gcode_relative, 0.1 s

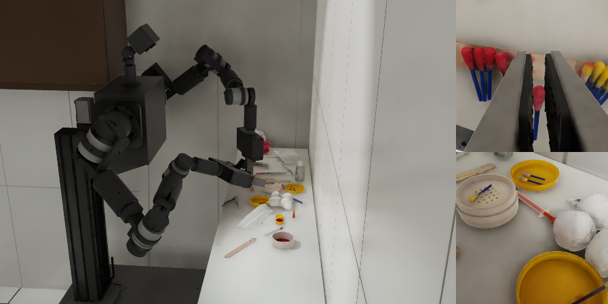R 443 -92 86, 70 59 -41, 64 -77 0, 80. L 413 72 41, -1 0 -100, 44 -90 0, 5. Camera 526 -1776 800, -10 93 -34, 99 10 0

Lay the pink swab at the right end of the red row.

T1 G91 G1 X0.0 Y0.0 Z0.0 A0.0 B0.0 C0.0 S80.2
T2 G91 G1 X0.4 Y1.8 Z-5.0 A-0.2 B-0.1 C0.0 S0.0
